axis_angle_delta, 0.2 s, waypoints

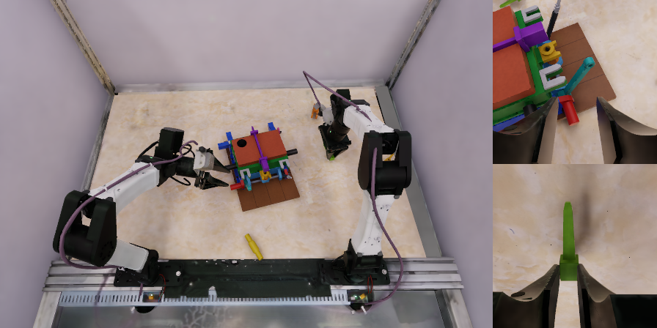R 393 -289 35, 17 6 -98, 24 -97 -2, 17. L 253 68 143, -6 -96 -27, -99 9 -12, 39. Camera -159 -17 945, 49 3 -87, 0 -100 -3

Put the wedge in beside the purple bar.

right position: 0.2 0.1 1.8; rotation: 0.00 -1.00 0.00 1.5; gripper: 0.0
left position: 0.0 0.0 0.0; gripper: 4.0
